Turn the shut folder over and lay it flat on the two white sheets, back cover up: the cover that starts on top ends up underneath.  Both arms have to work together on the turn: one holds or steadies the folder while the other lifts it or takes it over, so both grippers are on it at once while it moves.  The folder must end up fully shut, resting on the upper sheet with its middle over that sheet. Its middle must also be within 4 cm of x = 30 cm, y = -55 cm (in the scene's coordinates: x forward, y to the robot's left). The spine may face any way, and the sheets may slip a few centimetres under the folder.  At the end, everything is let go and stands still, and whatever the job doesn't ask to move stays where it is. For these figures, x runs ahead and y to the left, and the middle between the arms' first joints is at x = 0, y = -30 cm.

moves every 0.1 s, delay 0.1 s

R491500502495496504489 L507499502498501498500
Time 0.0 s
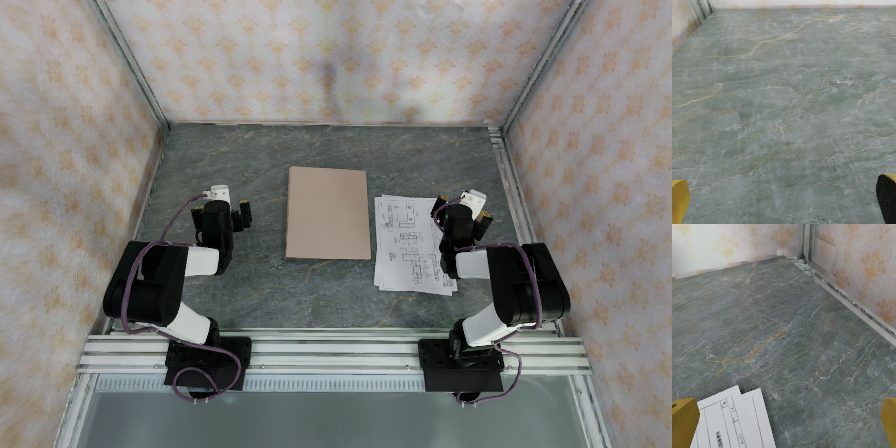C560 R591708387542537583589501455093 L424716388478544587597510520093

R482501505490492508489 L514498504495503495500
R466499509483485516472 L527495508491505491500
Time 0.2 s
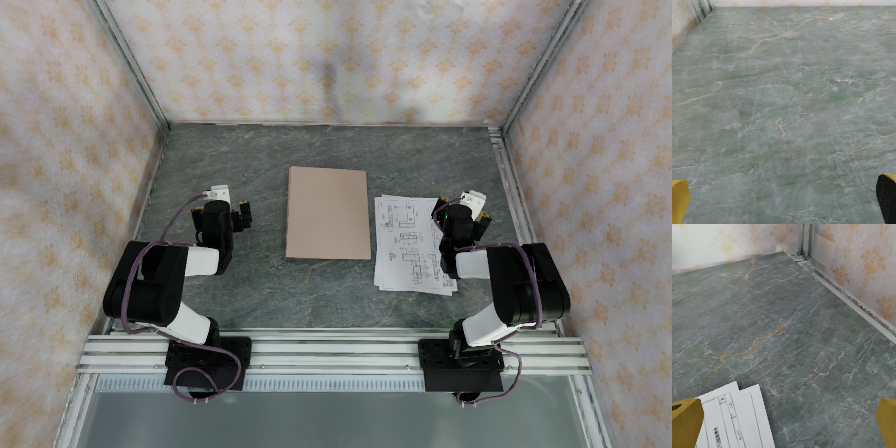C560 R591710386541541582590499455086 L424717387478546586597510520093

R453493515479481522478 L538488513490507487500
R445496513474477526468 L545485514489508484495
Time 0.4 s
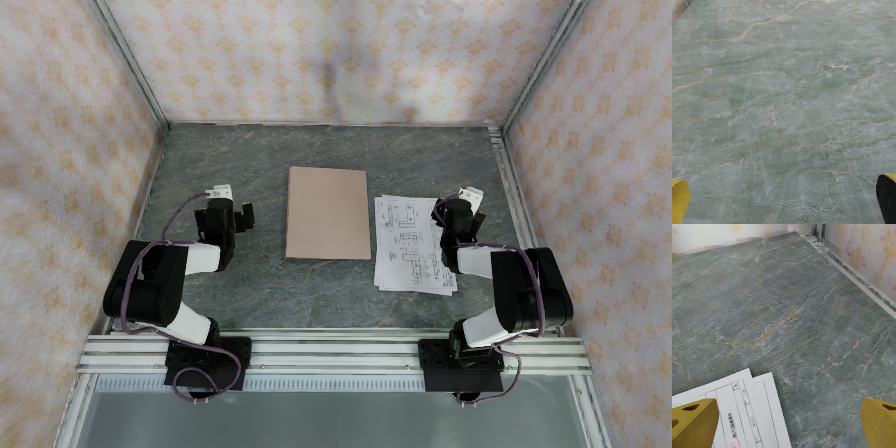C560 R587709389533548581592502461067 L427718388481551584598508518093

R441506507469475527479 L545489511487508483495
R438516499465474528470 L544495507484508483495
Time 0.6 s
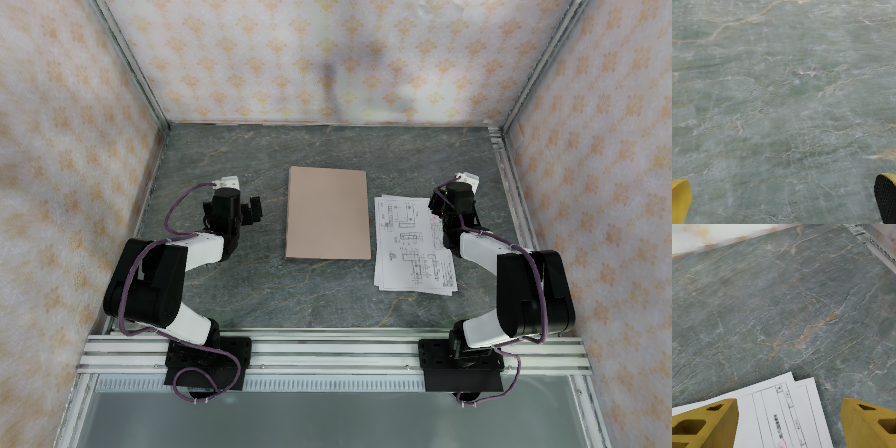C560 R580705394519558579595510470047 L434715391488556582599501514090

R438523496462474528481 L545499506483508483500
R437528494461473529483 L546506505481509483500
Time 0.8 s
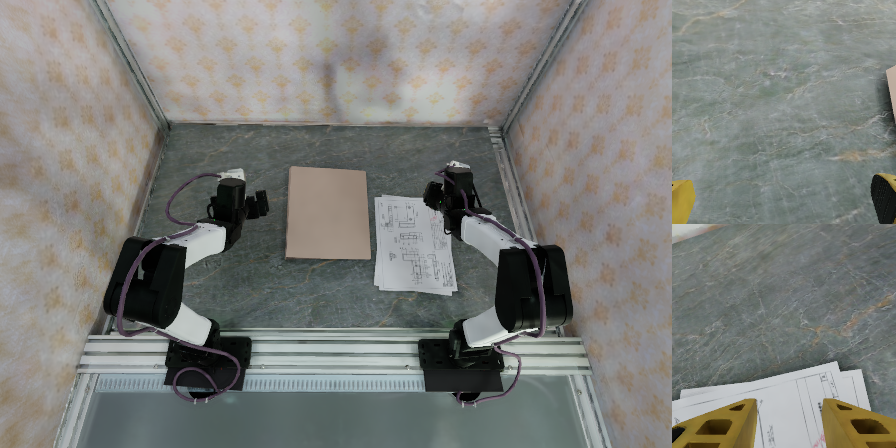C560 R571706397501570572596518481028 L440713393495561579599494510088

R437526493462473529492 L547512503480509483500
R437523492463473530490 L547514502480509483500
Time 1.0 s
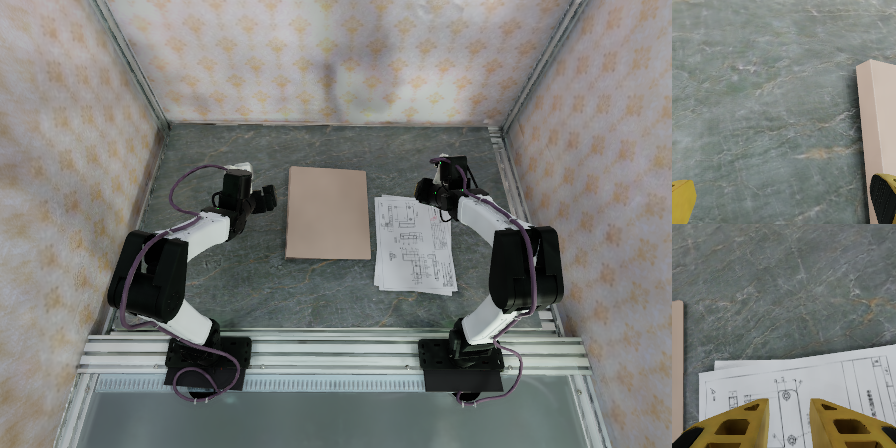C560 R563710400483580557595528489018 L447713395503567574599487507087

R438520491464473529494 L547513503481509483500
R441516490467474528494 L545511503483508484500
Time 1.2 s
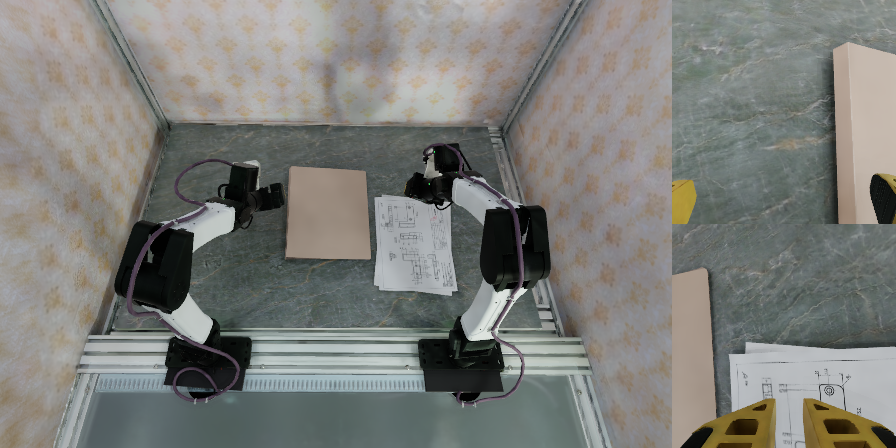C560 R554715402467585541592539494011 L453715396511573568598480505087

R445513487469475527500 L543509503484508485500
R456508484474480523494 L535506501487507488500
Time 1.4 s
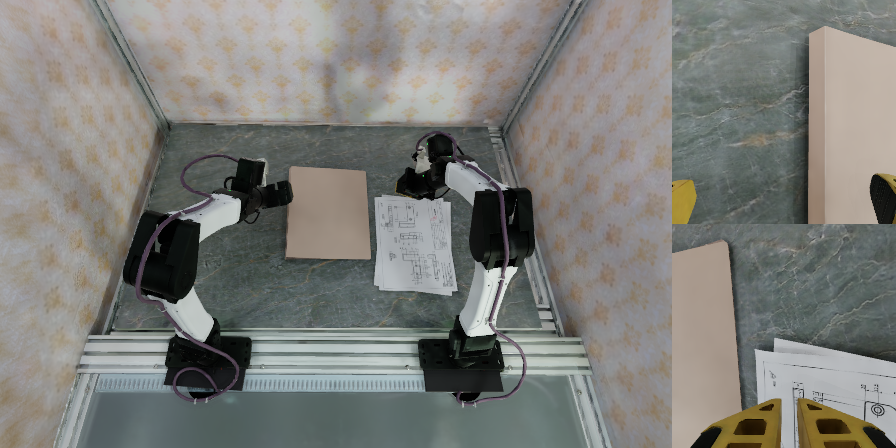C560 R547719405453585524587549497005 L459717397519577561596474503087

R463503482478483519500 L529504500489506490500
R473497479484488513500 L520502498493504493500
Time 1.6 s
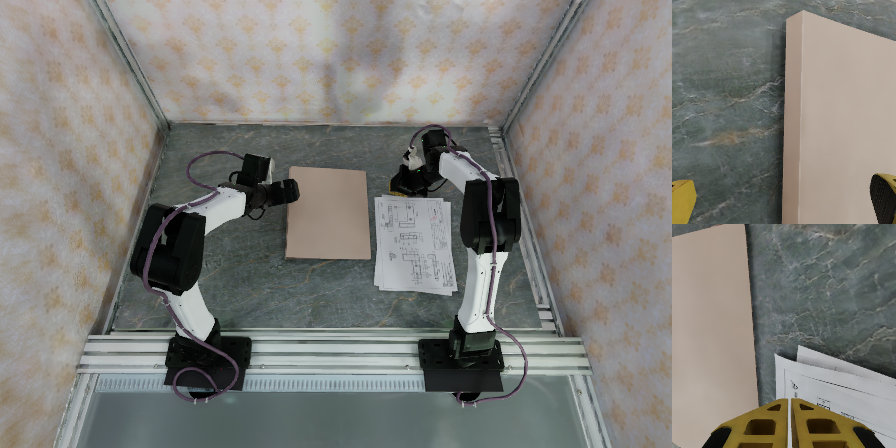C560 R542722406443581512582557498000 L463718398525579556595469502087

R480494480489491510500 L514500498495503495500
R486494482492494507500 L510499498497502497500
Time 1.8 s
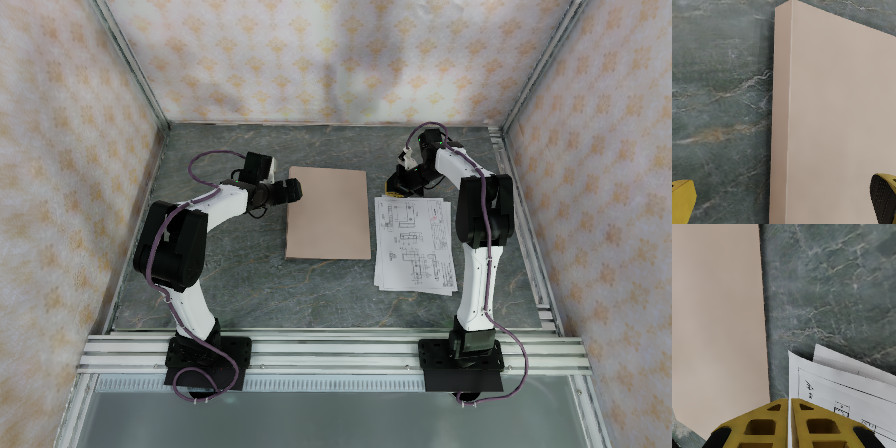C560 R539722405439579505579561499000 L465719397528580553594466502087

R489495486494496506500 L508498500498502498500
R490495489495496505500 L508497501498502498500
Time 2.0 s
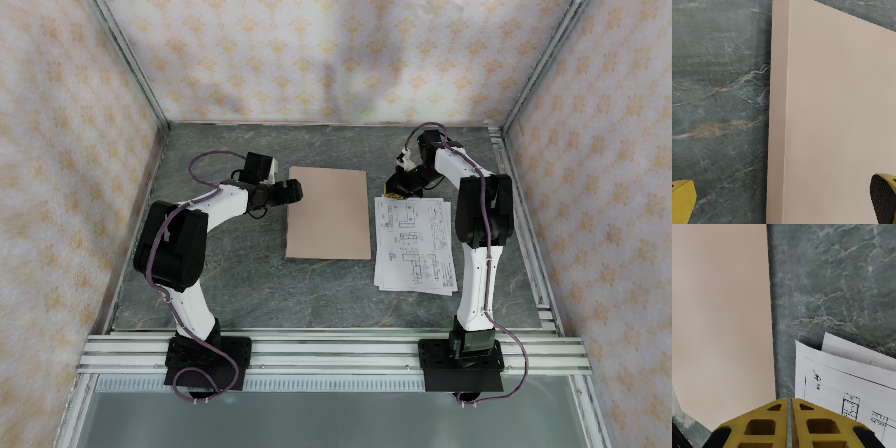C560 R538722404438578503578562499000 L466719397528580552594465502087

R490495491496496504500 L508497501
R492496492496497503500 L507497501
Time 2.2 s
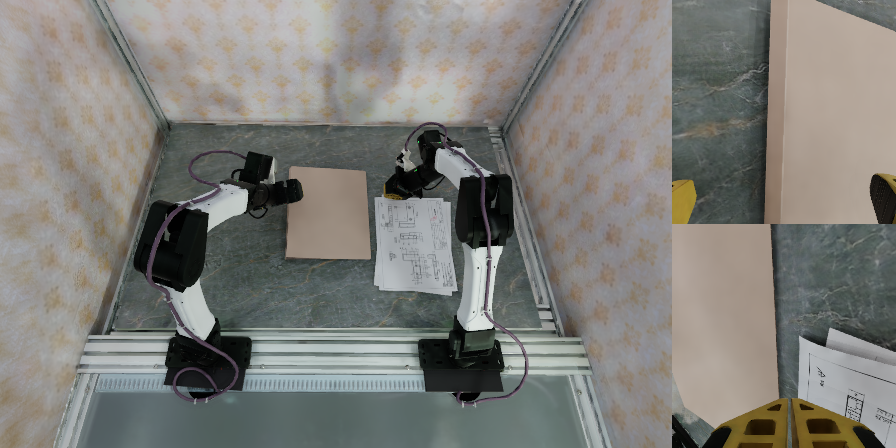C560 R538721403437577501577563499000 L466719397529580552594465502087

R494499494497498502500 L504499499
R497501495 L502501499
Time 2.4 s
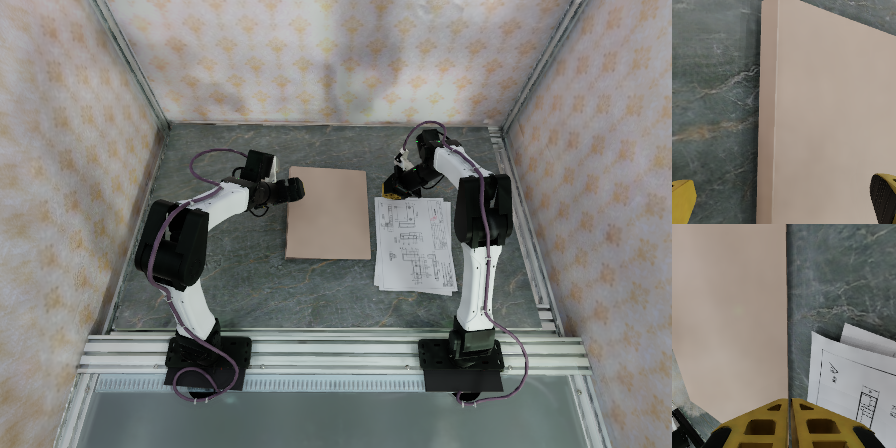C560 R536720402435576499576565499000 L467718397530580551593464501087

R500502498
hold
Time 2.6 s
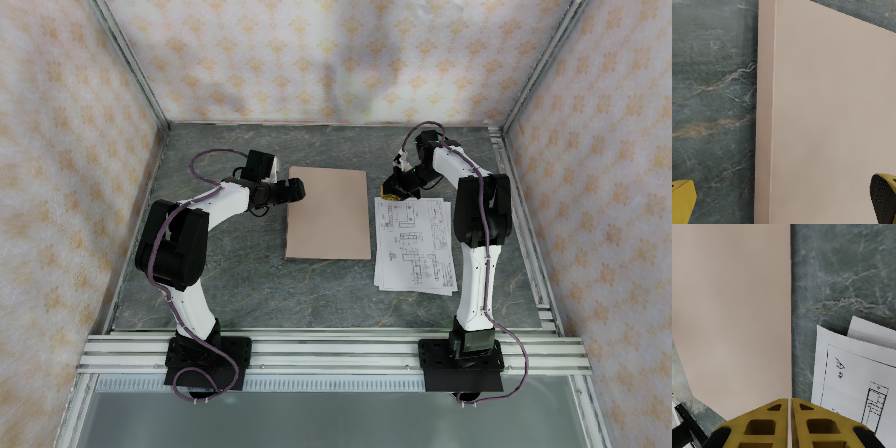C560 R535721401435576497576565499000 L468718397531581550593464501087

hold
hold
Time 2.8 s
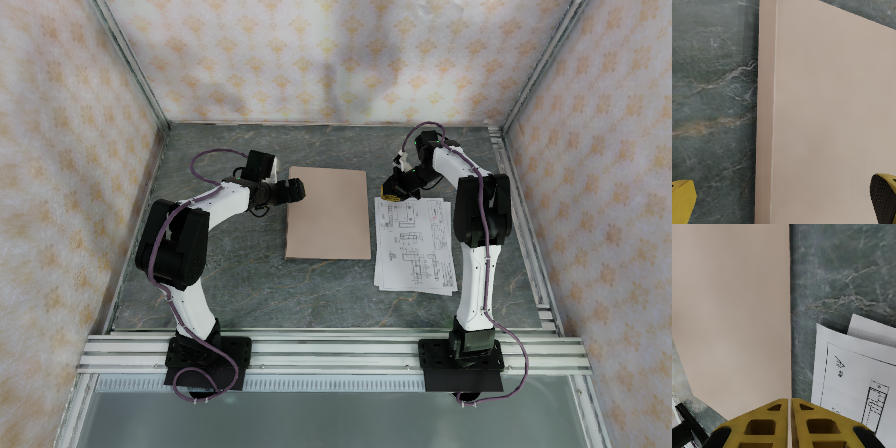C560 R535721401435576497576565499000 L468719397531581550593464502087

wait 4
R495507502 L504506500
R488513503500499500500 L509512500501498500500
R485520503 L511519500
R483523503 L510523502
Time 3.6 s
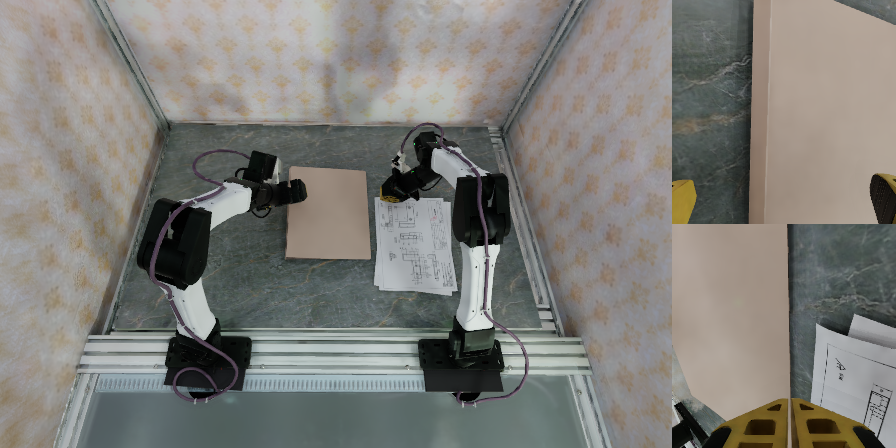C560 R534723400435576495576565499000 L470720396531581549593463501087

R487519505 L504522502502498501500
R491516505502502500500 L498521502502497501500
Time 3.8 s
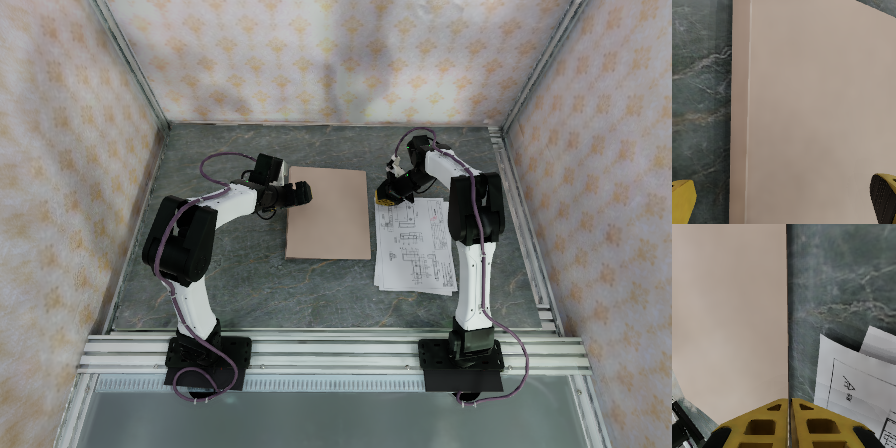C560 R531726400435576494576565500000 L473723396533581549593462501087

R495516503 L496518501502497502500
R497517501 L496516501503497502500
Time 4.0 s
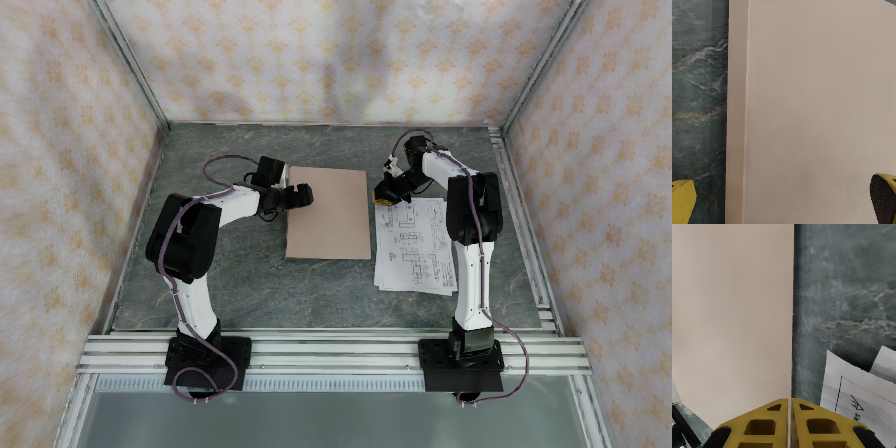C560 R530727401435576495576565501000 L473725396533581548592462501087

R498517500 L495516500502498502500
R499516499 L495516500502498502500
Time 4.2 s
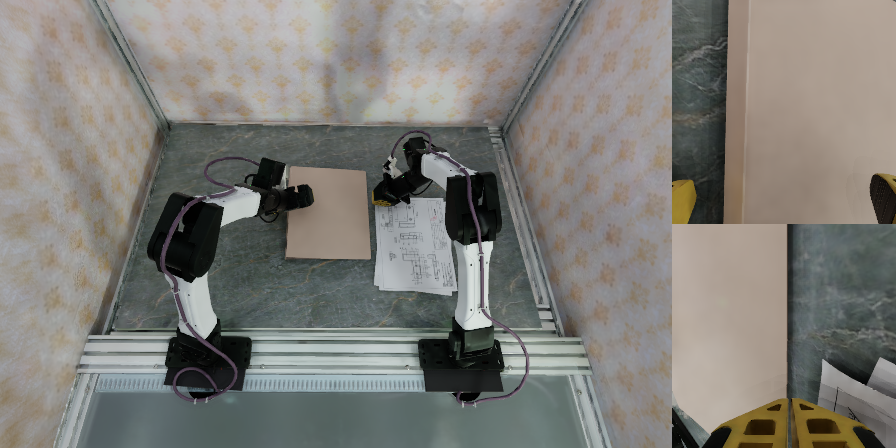C560 R530729402435576495576565501000 L474726397533581549592462501087

R499513499 L494513500502498502500
R499510498 L494510499502498502500
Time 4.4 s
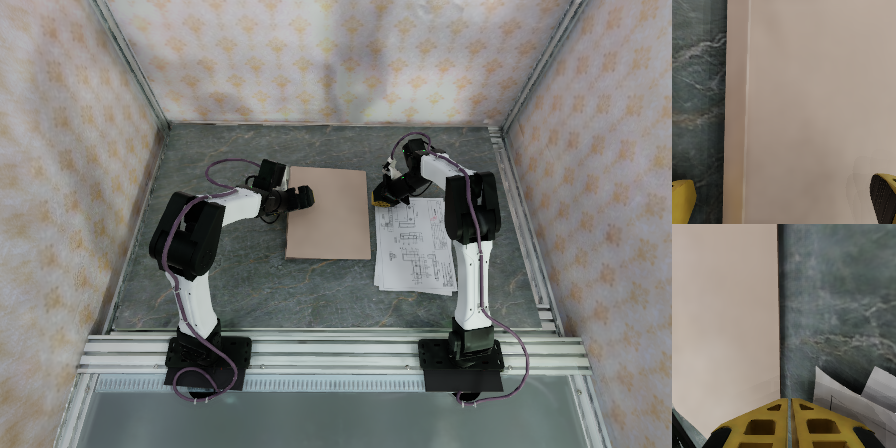C560 R530730402435576496576565501000 L474728397533581549592462501087

R499508498 L494508499502498502500
R499508498 L493508499502498502500
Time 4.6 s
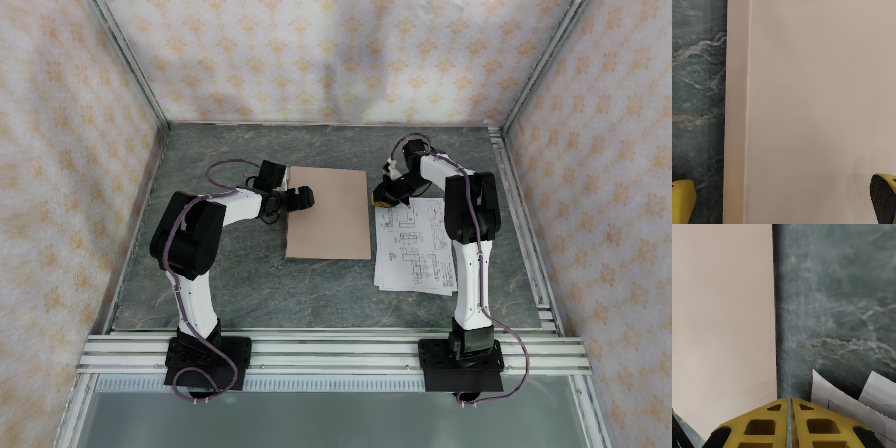C560 R530731402435576496576565501000 L474728397533580549592461501087

R499507498 L493508498501498503500
R499507498 L493508498501498503500
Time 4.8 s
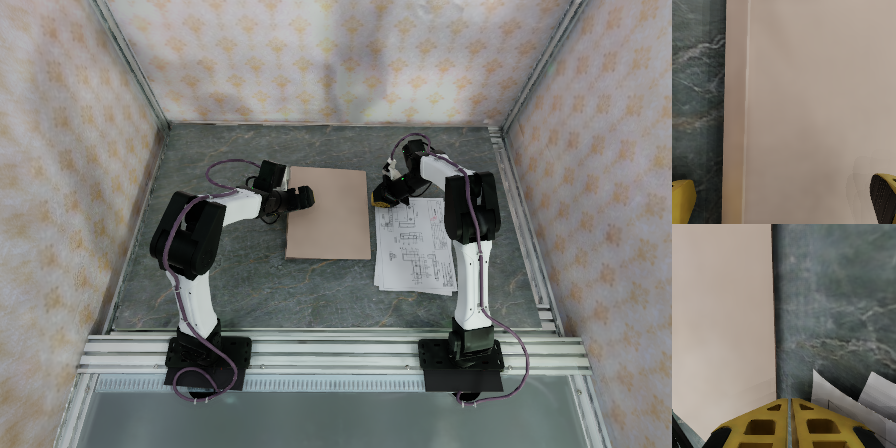C560 R530731402435576496576565501000 L474728397533580550592461501087

R500506498 L494507498501498502500
R500505498 L495507497
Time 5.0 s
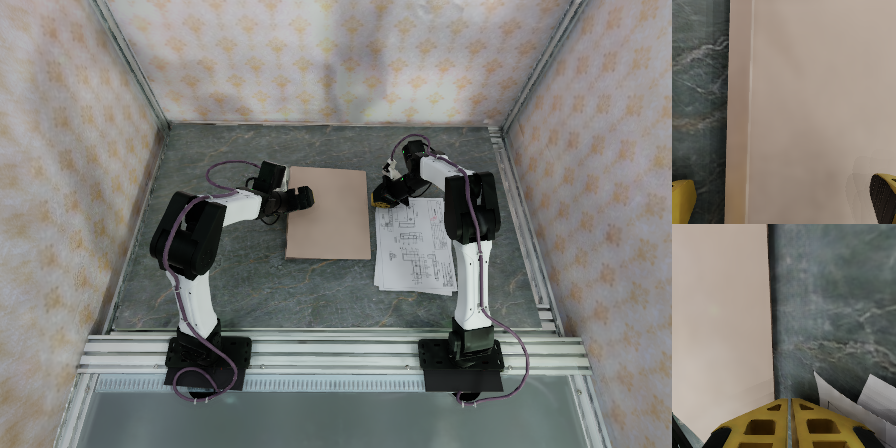C560 R529731402434575496575566500000 L474728397533580551592462501087

R500505498 L495507496
R501504497 L495507495498499502500
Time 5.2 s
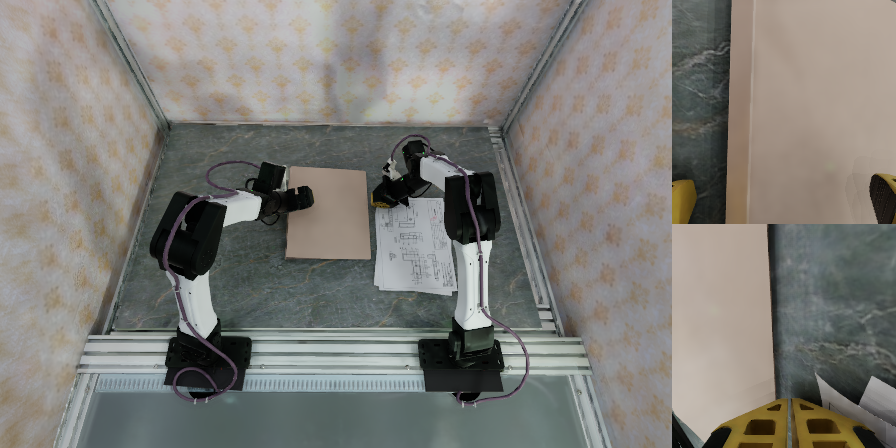C560 R529731402434575496575566500000 L473728398532579553592462500087

R501504497 L496507494497499502500
R501504497 L496507494497499502500
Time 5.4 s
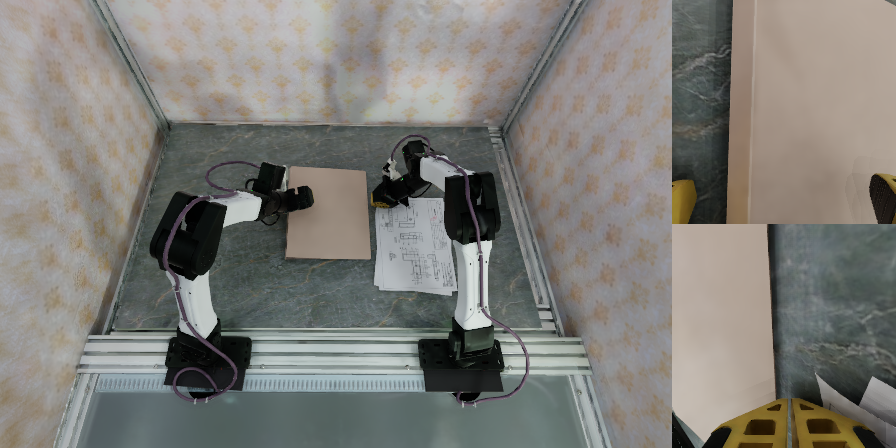C560 R529732402434575497575566500000 L473728398532578553592462500087

R501504497 L503501496498501500500
R500504497 L511496499500502498500
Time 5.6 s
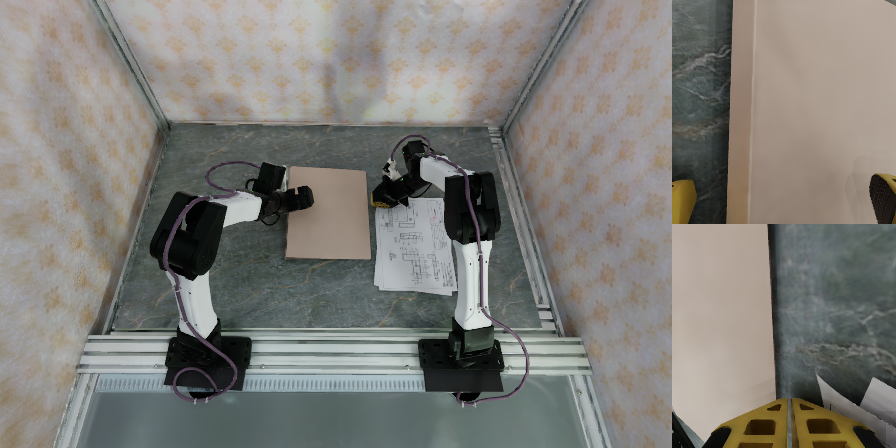C560 R529732402434575497575566500000 L473729398532578553592462500087

R500504497 L516495498500503497500
R499504497 L521494497500504496500
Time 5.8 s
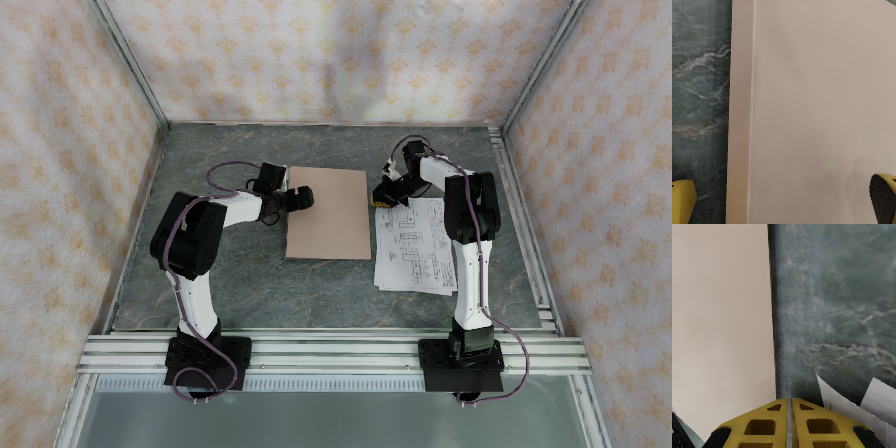C560 R529732402434575497575566499000 L474729398532578553592462500087

R499504497 L523494498500504496500
R499505497 L523493499500504495500
